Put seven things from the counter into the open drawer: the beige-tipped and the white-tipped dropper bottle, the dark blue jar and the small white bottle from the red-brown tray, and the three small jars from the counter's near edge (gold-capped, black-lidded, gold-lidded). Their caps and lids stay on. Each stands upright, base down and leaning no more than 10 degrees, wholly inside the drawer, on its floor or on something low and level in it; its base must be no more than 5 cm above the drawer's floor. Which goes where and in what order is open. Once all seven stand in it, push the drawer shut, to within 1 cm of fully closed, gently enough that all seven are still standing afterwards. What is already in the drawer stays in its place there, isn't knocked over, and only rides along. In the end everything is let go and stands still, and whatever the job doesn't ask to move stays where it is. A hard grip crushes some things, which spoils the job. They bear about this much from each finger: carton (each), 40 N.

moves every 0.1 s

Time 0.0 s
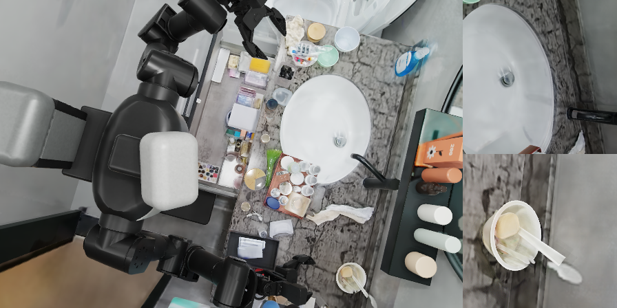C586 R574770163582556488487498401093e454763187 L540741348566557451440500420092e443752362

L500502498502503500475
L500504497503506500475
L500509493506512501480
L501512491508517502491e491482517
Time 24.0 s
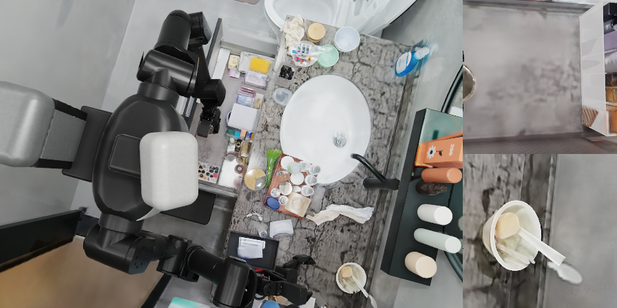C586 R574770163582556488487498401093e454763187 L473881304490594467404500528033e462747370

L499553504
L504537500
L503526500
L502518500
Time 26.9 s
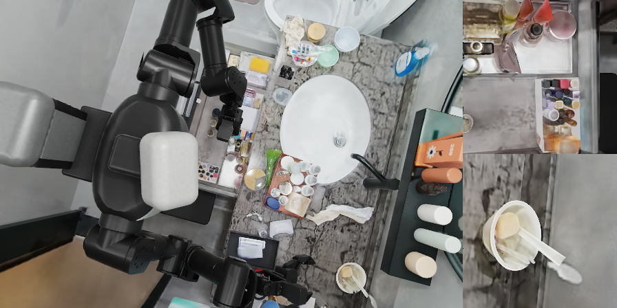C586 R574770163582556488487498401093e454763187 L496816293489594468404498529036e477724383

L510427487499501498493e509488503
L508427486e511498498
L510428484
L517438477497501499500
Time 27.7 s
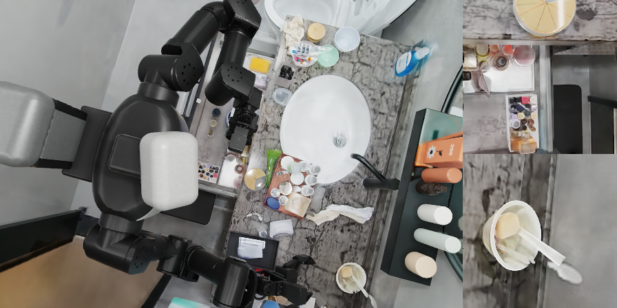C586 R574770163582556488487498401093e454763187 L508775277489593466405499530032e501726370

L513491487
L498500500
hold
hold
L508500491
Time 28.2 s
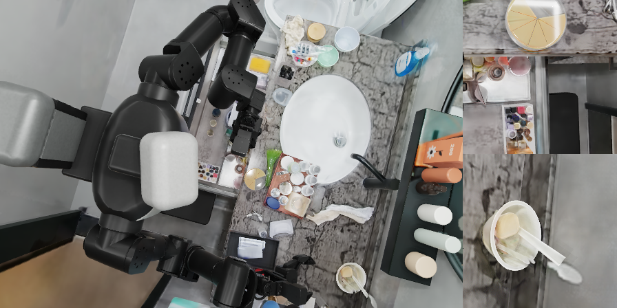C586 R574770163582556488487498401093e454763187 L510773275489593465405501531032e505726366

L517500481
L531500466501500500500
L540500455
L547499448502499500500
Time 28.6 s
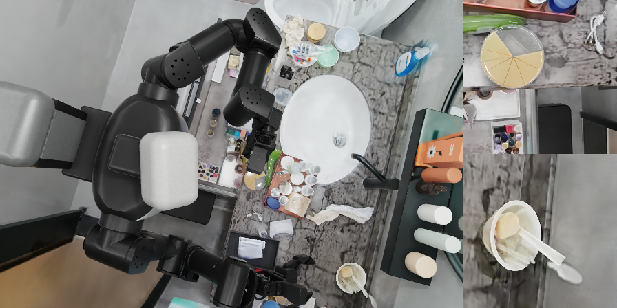C586 R574770163582556488487498401093e454763187 L523774261489593466405500531032e517725352

L548499445
L546499449
L542499454
L531500466501499500500
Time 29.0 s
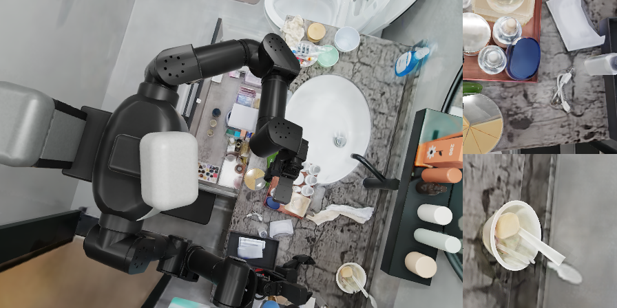C586 R574770163582556488487498401093e454763187 L540773241489594467405499530032e526722334

L522500476
L510500489
L504500497
hold
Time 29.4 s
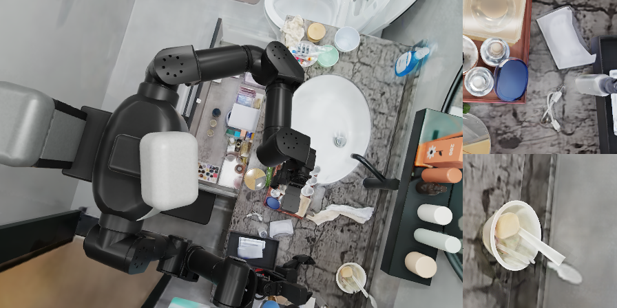C586 R574770163582556488487498401093e454763187 L544773237489594467405499530032e528722328

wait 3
L498511498
L497522495
L494528494
L495528493
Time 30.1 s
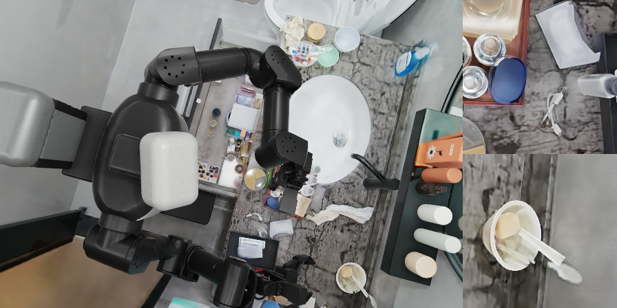C586 R574770163582556488487498401093e454763187 L543781235489594467405500530032e526726327

L496525493
L496522493
L497513496501500500468
L498505499501500500468
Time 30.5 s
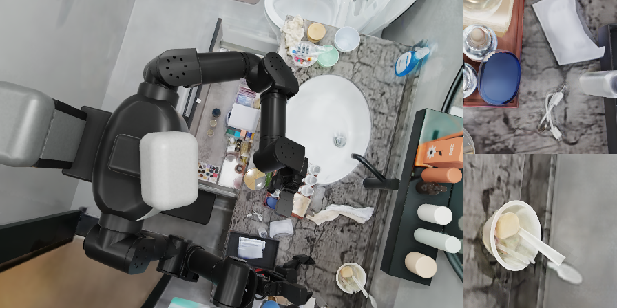C586 R574770163582556488487498401093e454763187 L542788233489594468405499530017e525729325

L500501500500500500477
L501500500500500500489
L501500500500500500489
L501500501500500500489
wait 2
L500487500
L500475500
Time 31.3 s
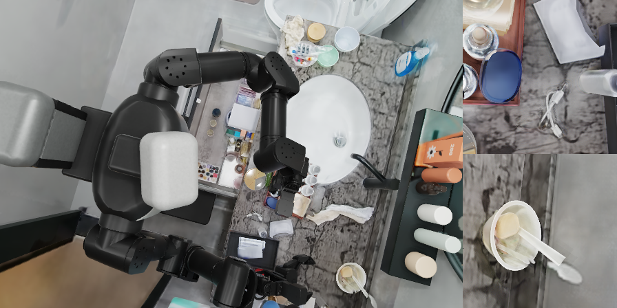C586 R574770163582556488487498401093e454763187 L542785233488594468405498530011e526727325

L500453500
L498440501
L478456515
L457480530497503500490
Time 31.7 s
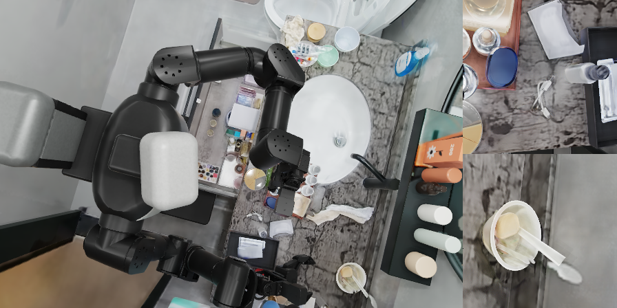C586 R574770163582556488487498401093e454763187 L535768237488594467405499531011e529718326

L464496523500501500490
L466504525501497498490e507453525
L455506534501496496490e503455529
L439521548501497497490e493478541
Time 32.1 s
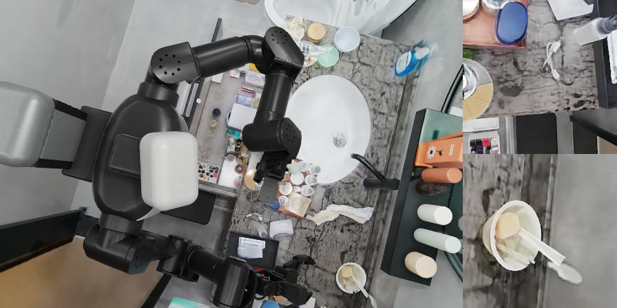C586 R574770163582556488487498401093e454763187 L525771244487594468405498532011e528714336

L426533559501498498490e482497551
L423547564e472510558
L427559563e464517562
L440568556e460519557
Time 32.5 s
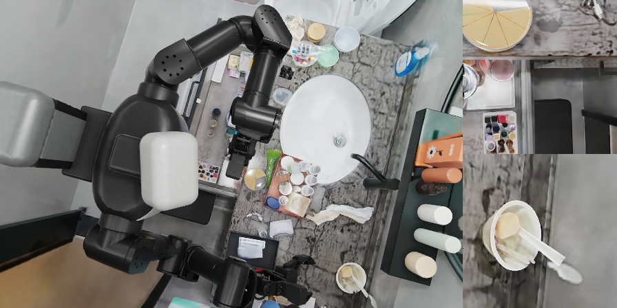C586 R574770163582556488487498401093e454763187 L504789263491594467405502530011e520716353

L457567543502500503490
L472567532
L473570530502501504490
L474571529502500503490
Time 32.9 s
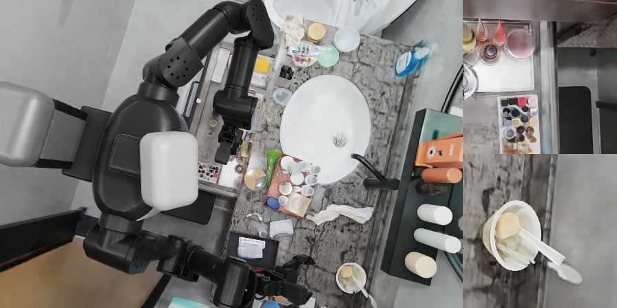C586 R574770163582556488487498401093e454763187 L496815273492594466405502530011e508722366

L473572530502500503490
L466568530502499503490
L461565531503498503490e474524507
L454560530502499503490e472526506
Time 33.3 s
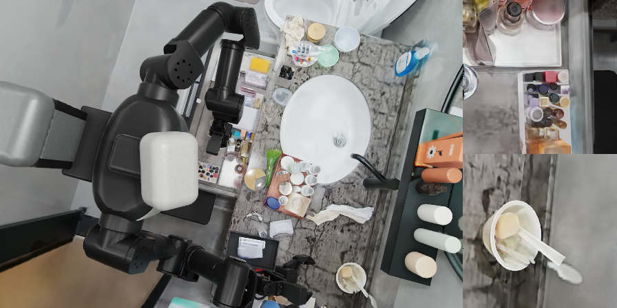C586 R574770163582556488487498401093e454763187 L485841284491594467404501529011e500729368

L450557528501498502490
L458561524
L465566518
L482563510
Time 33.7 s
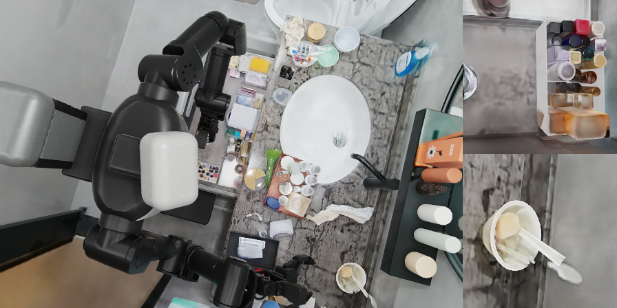C586 R574770163582556488487498401093e454763187 L471866291490594467404500527011e492740366

L491557506e483531480
L499542502e485524485
L498529501
L499519499
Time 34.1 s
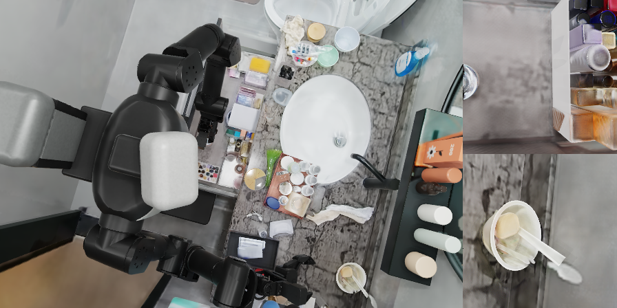C586 R574770163582556488487498401093e454763187 L471881292490594468404499527011e488748360

L499515499
L498508500
L498503499
hold
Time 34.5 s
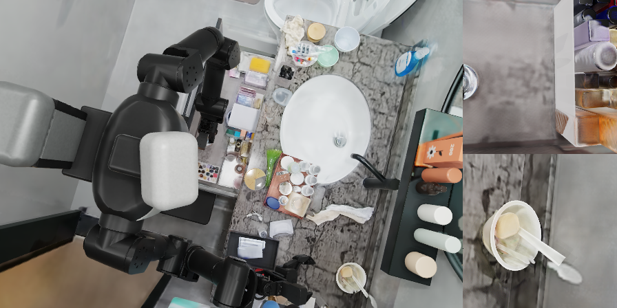C586 R574770163582556488487498401093e454763187 L470884292490594468404499527011e487750358

hold
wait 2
L499500501500499500521
L499500501500499500521
L499492501500500500517
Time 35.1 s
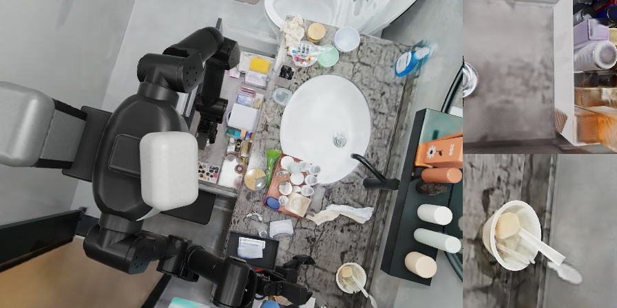C586 R574770163582556488487498401093e454763187 L470884292490594468404499527026e487750358

L501484500500500500507
L501467498
L501454498
L507441494499501500500
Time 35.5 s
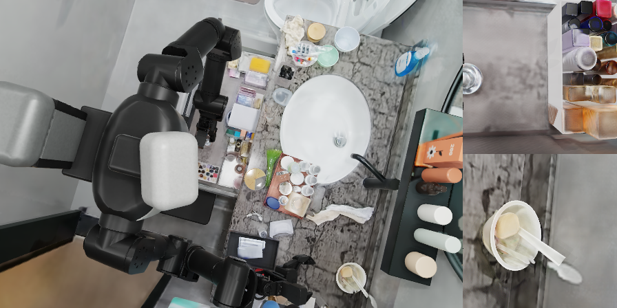C586 R574770163582556488487498401093e454763187 L470870293490594469404499527030e489743365

L513434490499503500500
L525434481498505500500e506474518
L534439476498507500500e508479511
L541442472498507499500
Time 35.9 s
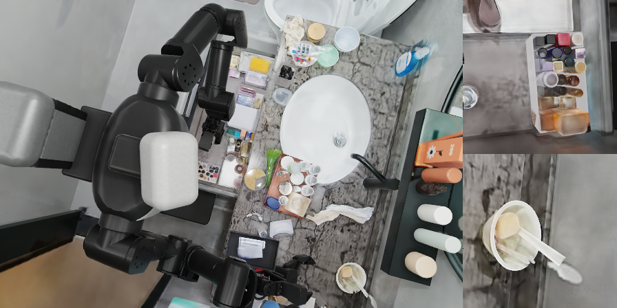C586 R574770163582556488487498401093e454763187 L479846287485594470406497535030e494733370

L542443471498508498500
L538440472498507498500
L532437473499507498500
L524434474499506498500
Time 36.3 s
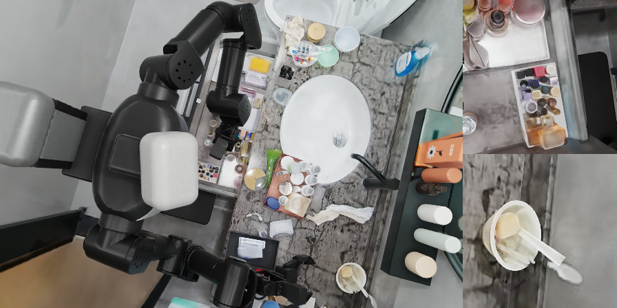C586 R574770163582556488487498401093e454763187 L492823278483594472410497544030e502727368

L519431474498506498500e516493491
L520433472498505498500e519495486
L524435469497504498500
L532440465497503498500
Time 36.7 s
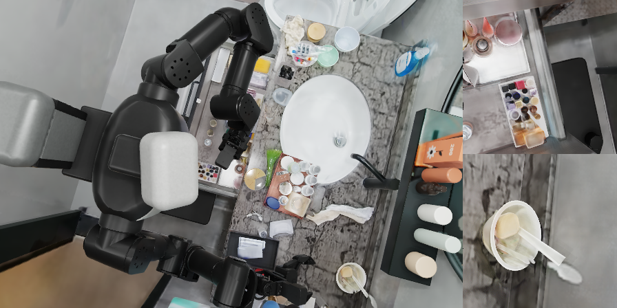C586 R574770163582556488487498401093e454763187 L499797268480594472413497550030e511724361

L540445463498502498500
L545452460
L548456460499500497500
L552464460
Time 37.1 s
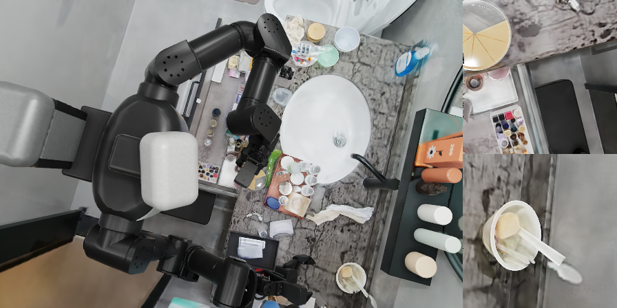C586 R574770163582556488487498401093e454763187 L516779253481594472414498551030e523718346

L555470460
L558483462
L560491463
L555499469
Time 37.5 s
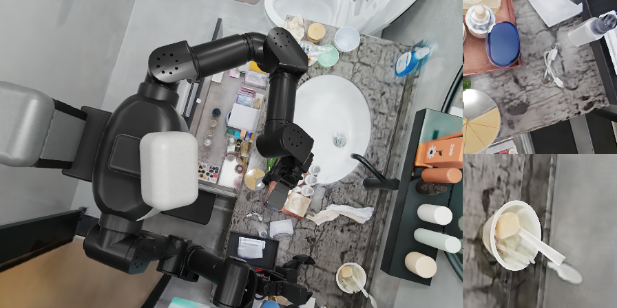C586 R574770163582556488487498401093e454763187 L538773237482594471414499552030e530711333

L550501473e506500469
L536502481e503504476
L523502485
L511501492
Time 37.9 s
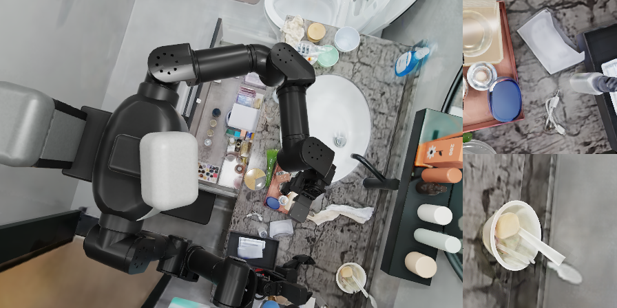C586 R574770163582556488487498401093e454763187 L552773230482594472414499551030e532711324

L504500498
hold
hold
L498510496
L497521492
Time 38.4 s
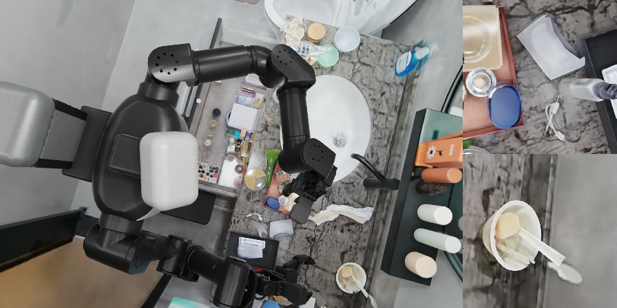C586 R574770163582556488487498401093e454763187 L552775229483594471414500551030e532712322

L493528491
L493528492
L494524493
L495522494
